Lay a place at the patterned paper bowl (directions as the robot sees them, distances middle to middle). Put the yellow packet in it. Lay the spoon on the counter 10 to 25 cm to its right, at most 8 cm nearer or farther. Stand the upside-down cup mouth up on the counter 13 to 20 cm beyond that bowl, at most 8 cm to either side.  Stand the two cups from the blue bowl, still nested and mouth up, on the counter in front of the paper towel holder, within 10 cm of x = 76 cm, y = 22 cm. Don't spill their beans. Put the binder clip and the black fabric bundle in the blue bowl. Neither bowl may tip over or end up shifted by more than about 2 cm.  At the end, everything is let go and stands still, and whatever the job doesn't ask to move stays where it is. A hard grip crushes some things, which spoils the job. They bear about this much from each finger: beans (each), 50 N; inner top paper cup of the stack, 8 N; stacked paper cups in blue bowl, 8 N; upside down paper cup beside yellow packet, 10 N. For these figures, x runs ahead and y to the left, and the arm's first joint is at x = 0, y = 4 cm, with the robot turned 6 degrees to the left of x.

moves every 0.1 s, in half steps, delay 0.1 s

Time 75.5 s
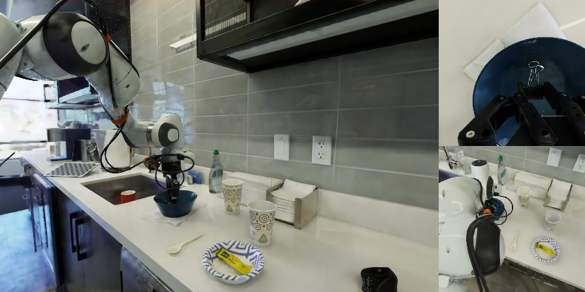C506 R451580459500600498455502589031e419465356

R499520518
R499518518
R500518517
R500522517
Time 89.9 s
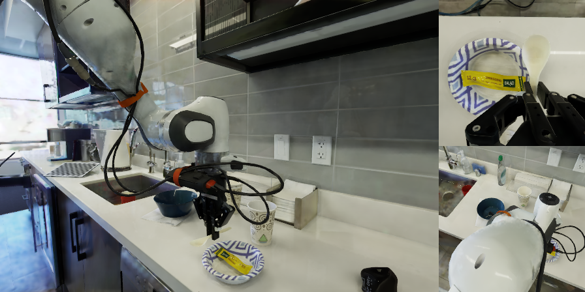C506 R496574382501600499426501567011e419446317

R568490443501500501490
R569494445
R571500446501500501490
R572504447
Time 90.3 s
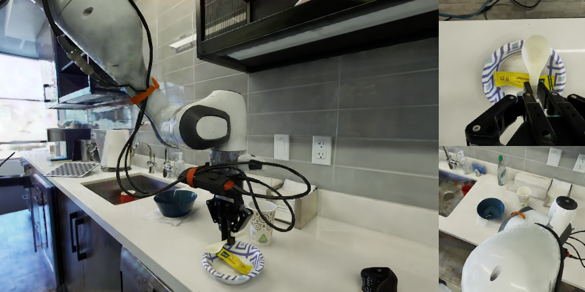C506 R506572372501600499428501570011e420447315

R574510449503500503490
R574512451503500503490
R574518451503502503490
R574520454
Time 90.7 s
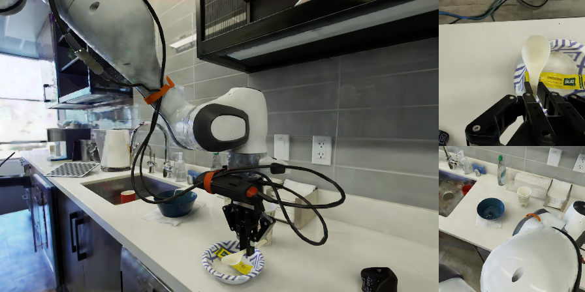C506 R516573363501600498430502572011e424448316

R572526456504502504490
R574530457
R573538459506502503490
R568542463
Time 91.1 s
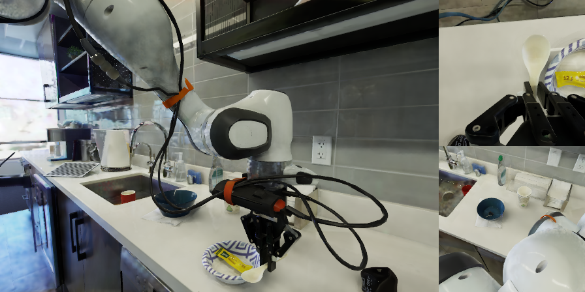C506 R526575354501600498433502574011e430450318

R555536477504500501490
R545540488
R537542496
R533542501506498497490
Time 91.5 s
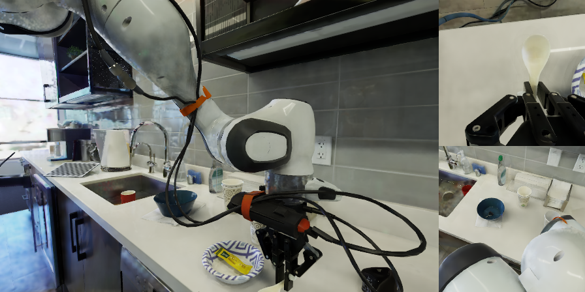C506 R531580348499600497434501575011e435453320

R531540499506498497490
R527530504506496497490
R523526505506496497490
R520522508507496496490
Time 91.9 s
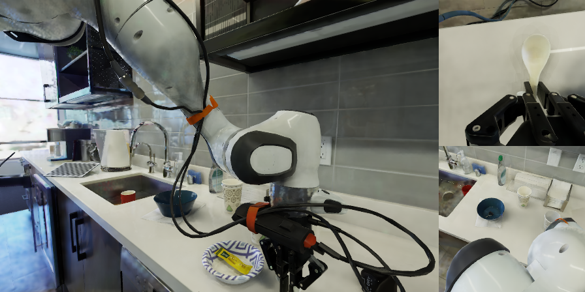C506 R533585347498600497435501576011e439455322

R520524508507496496490
R517524508507496496490
R517526508507496496490
R516524510507496496490
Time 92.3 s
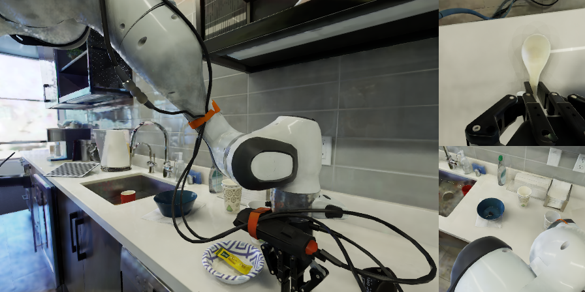C506 R534588347498600497435501576011e440456323

R514520508507496496490
R514514508506496497490
R513510510506496497526
R513508510507496496526
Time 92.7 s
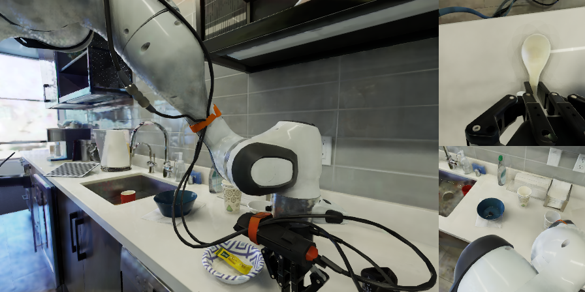C506 R534590347498600497435501576011e441456324

R514506511507496496525
R513506510507496496516
R510506507506496497507
R507506504
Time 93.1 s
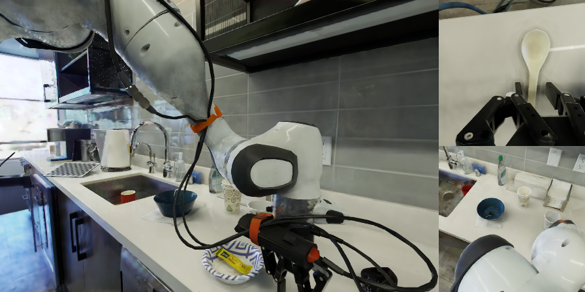C506 R535590348500600499434501575037e441457324

R504504501
hold
hold
hold
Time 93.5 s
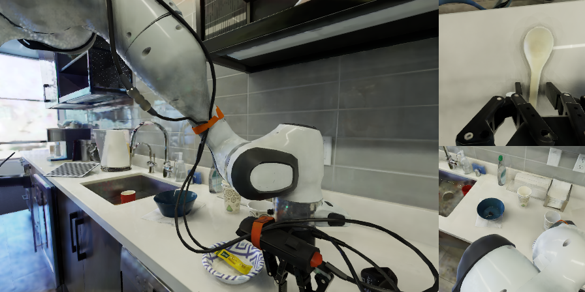C506 R536591348500600500433500574037e442457324

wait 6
R500480500
R501460501
R521444504
R534436505
R551440504
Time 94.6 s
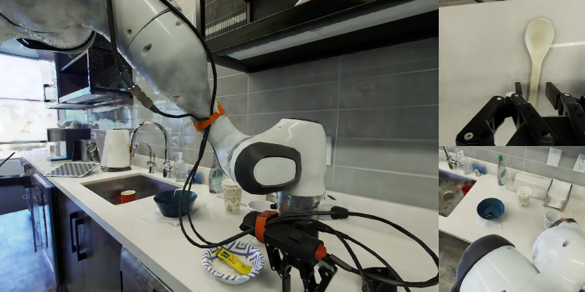C506 R539587349502600501433500574037e442457324

R564452503
R572466502496500504500
R578478505496500504500
R582486509494500506500
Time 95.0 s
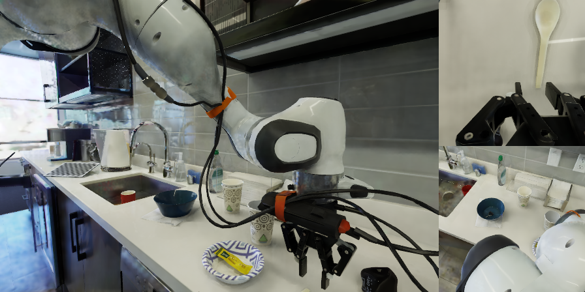C506 R548578350502600502434500575037e444458324

R585490512497500506500
R587488516497500506540
R588488515497498506540
R588486515497498506540
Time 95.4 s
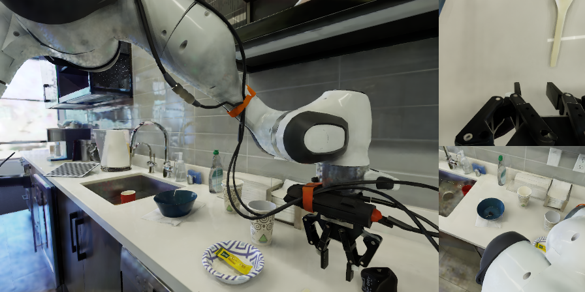C506 R560575352502600501434500575044e451464326

R585486515496498504535
R565490513497500503526
R557492513497500503517
R548492510499500504508
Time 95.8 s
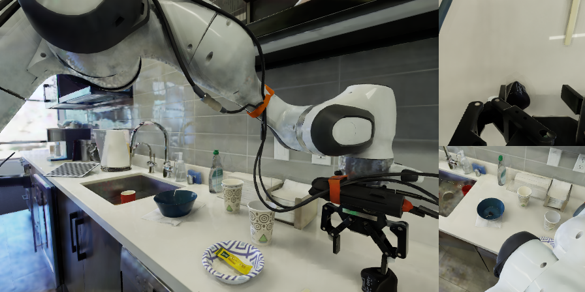C506 R571573354502600501433501575080e458471328

R546492510
R541492506
R528496505
R523496505
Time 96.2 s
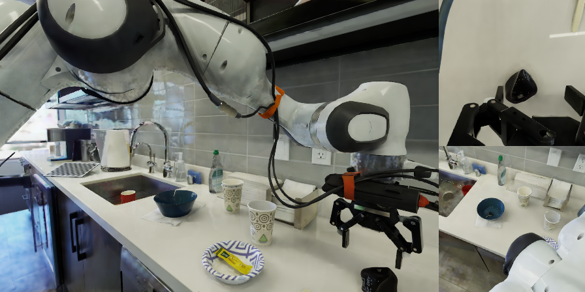C506 R577572355502600501434500575083e463476329

R520496505
R518494504
R518494504
R518496504
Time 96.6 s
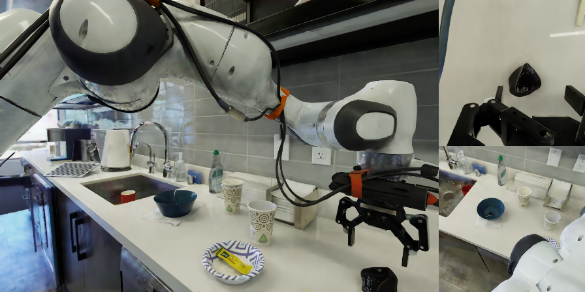C506 R581571355502600501433500575083e465480329

R517496502
R511498503
R506500503
hold
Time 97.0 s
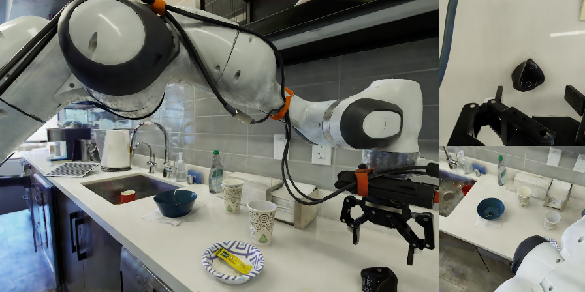C506 R583570356501600501433500575083e467483329

hold
hold
hold
hold
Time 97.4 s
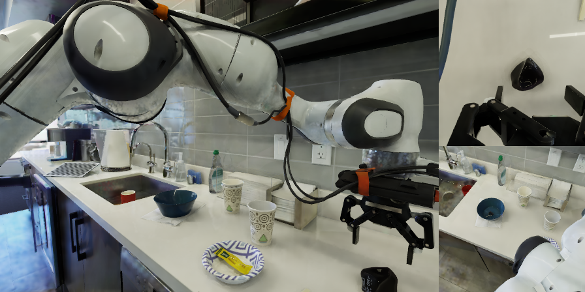C506 R583571356500600501433499574083e468484329

hold
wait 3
R504516501
R509534505
R510556504
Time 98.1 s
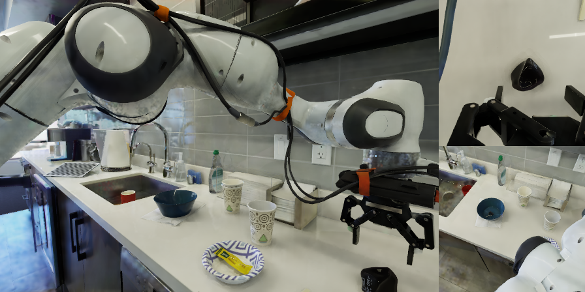C506 R583571356500600501433499574083e468485329

R511572505
R513576507
R513574507
R513562507
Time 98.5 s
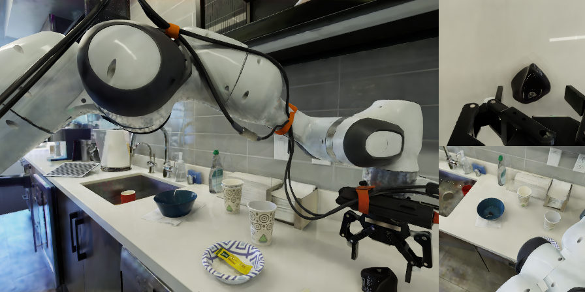C506 R583581356498600499433499574083e470489330

R510552507
R510530507
R509514508
R509504508504502496460
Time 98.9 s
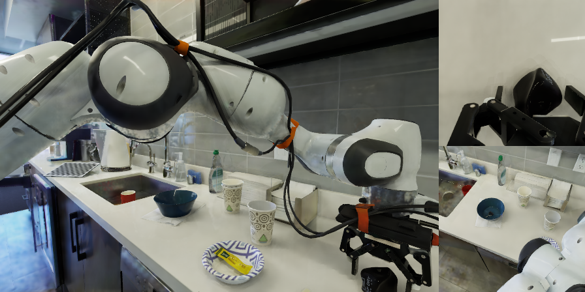C506 R583589356498600498433500574083e472492331

R509500508504502496460
R507500507504502496460
R506500506503502497460
R503500503500500497460
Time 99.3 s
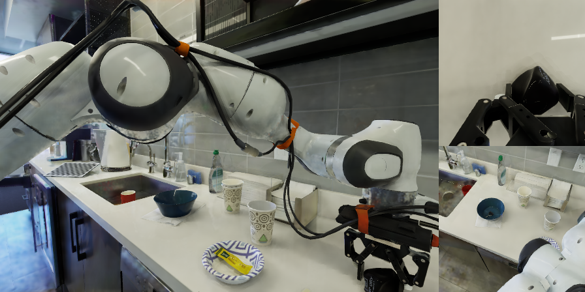C506 R584589357499600500433500574061e472493330

R500502500501500499460
R497502500500500500460
R496502499500500500460
R496502499
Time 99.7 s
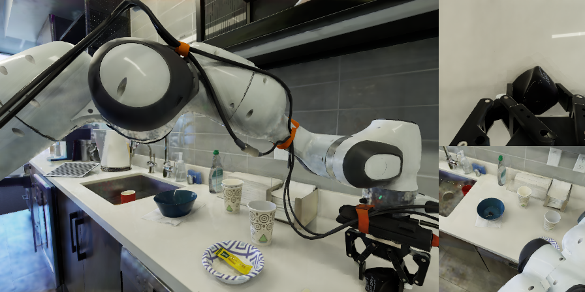C506 R585589357500600500433500575059e472493330

R496502499
R496500499
R496500499
R496484499
R496466499
R496444499
R494424497
R491412497
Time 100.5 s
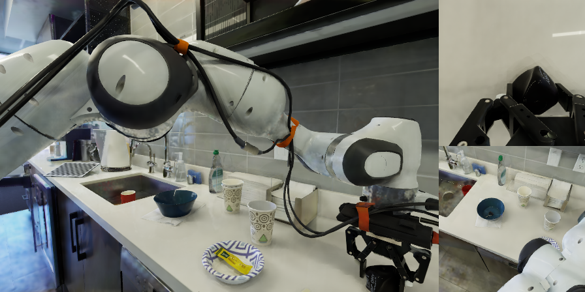C506 R586586357501600501433500575059e471491330

R489408495
R488416492496500504490
R491426492496500504490
R494450489494500503490
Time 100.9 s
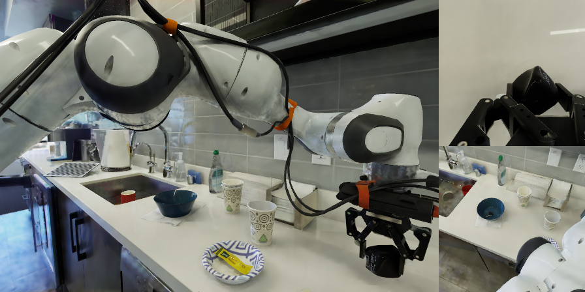C506 R585575358502600503434499575059e469487329

R495468487493500504490
R495482487493500504490
R497486486493500504490
R498486487493498502490
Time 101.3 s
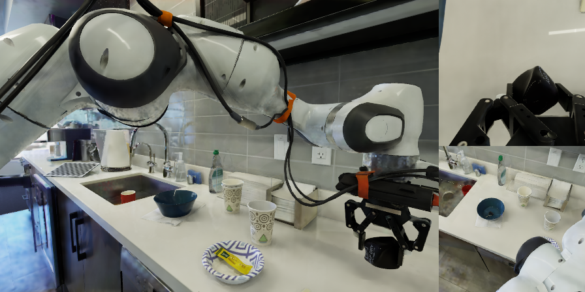C506 R585572358501600503434498575059e469486329

R500486489493498502490
R501488490493498502490
R501490493
R503496497
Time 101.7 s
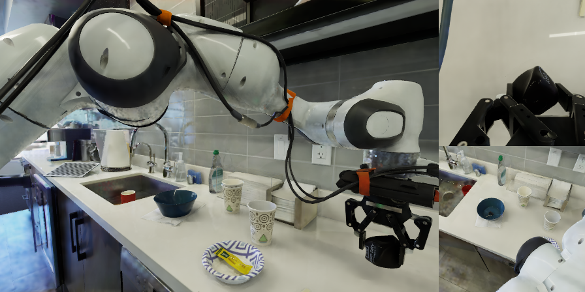C506 R584570357500600501433499574059e469486329

R504502498
R503506500
R503506500
R503506503
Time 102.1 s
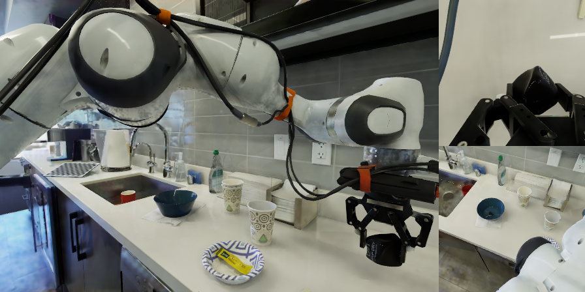C506 R584570357500600500433500574059e469486329

R503504503
hold
hold
hold
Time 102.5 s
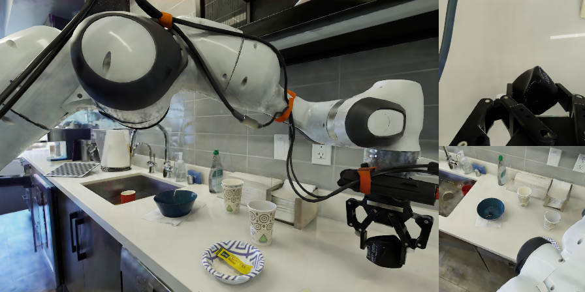C506 R584570357500600500433500574059e469487329

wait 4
R485494513500502500490
R467488526
R447480541500504500490
R429472551
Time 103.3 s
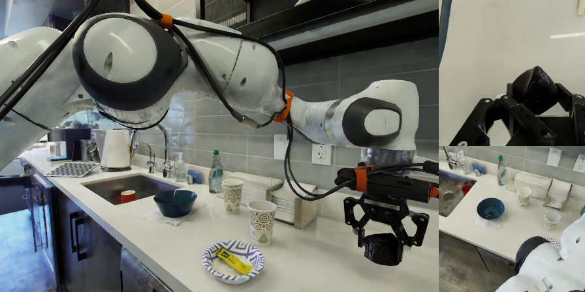C506 R584570359500600499434501575059e468486330

R418466552503504500490
R411462550
R409464546503504500490
R406466543501506499490
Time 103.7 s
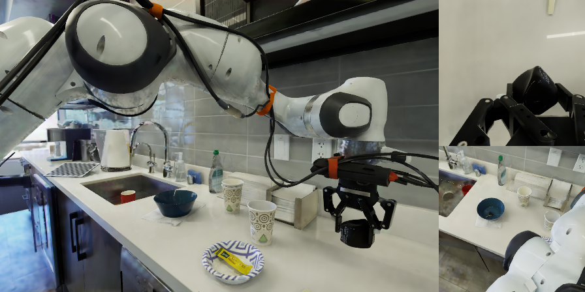C506 R575566369499600499435500576059e463480333

R406468543
R405470545
R405470545503504500490
R406470543
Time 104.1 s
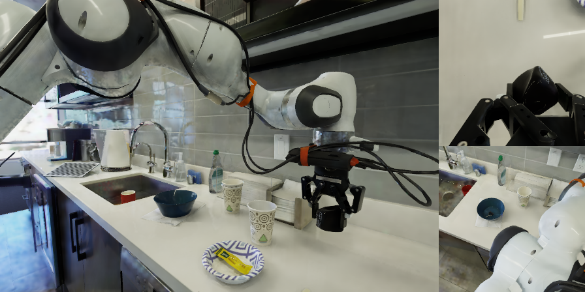C506 R565562378499600498437501577059e456473335

R408470545504504498490
R409472546503504497490
R408472548
R406472549503504497490
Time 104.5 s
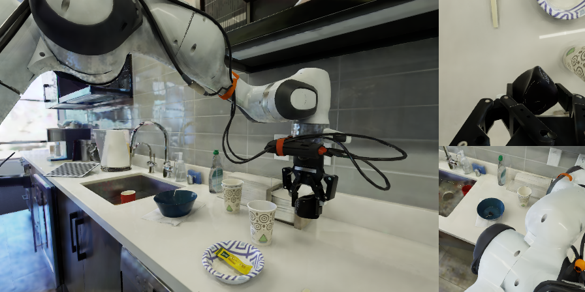C506 R554557386499600498439501579059e449467336

R406472549
R406472549504504498490
R408476548
R408478548504504498490
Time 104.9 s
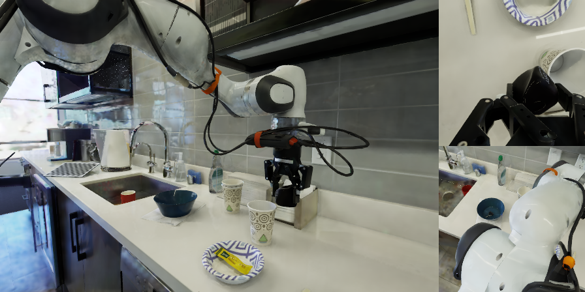C506 R543553395499600498441501581059e443463336

R409482549
R408484550
R408488550504502498490
R409490549503504497490
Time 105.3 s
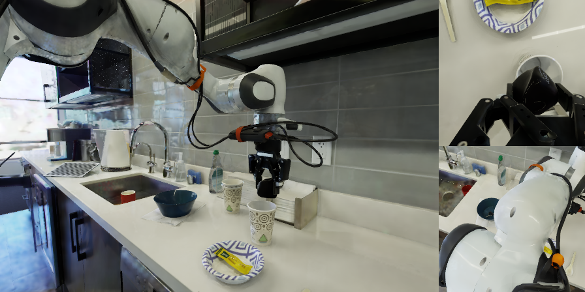C506 R533551405499600498442501582059e438460337

R409494549
R409496549503502497490
R409500549504502498490
R412502549504502498490
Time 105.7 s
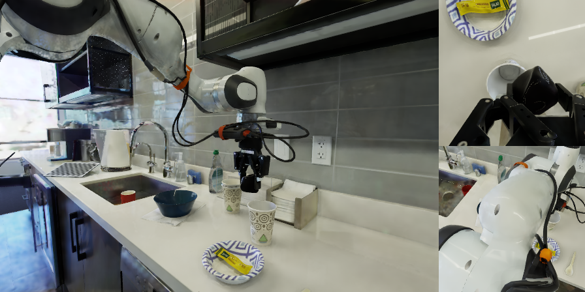C506 R521550414499600498444501583059e434458337

R413504547504504498490
R413506547
R413510547
R413512547503502497490
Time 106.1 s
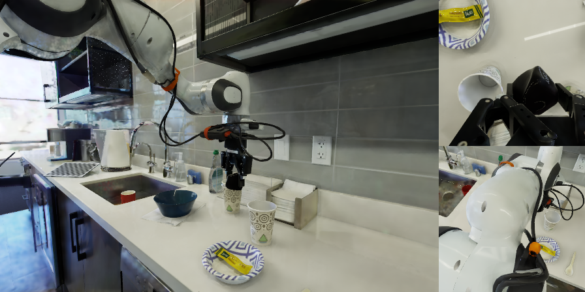C506 R510551423499600499446501584059e431457339

R415516546
R415518546503504497490
R416520547
R419522547
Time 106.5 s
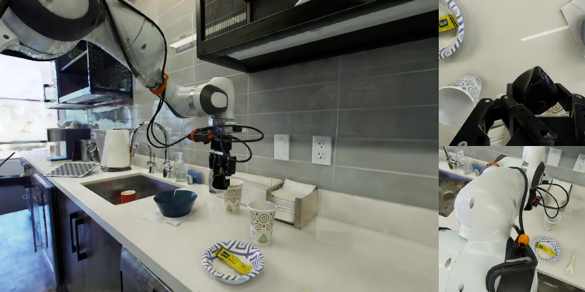C506 R499553432499600498448501585059e428457341

R421524549503502497490
R423528551503504497490
R425530553
R425532553503504500490
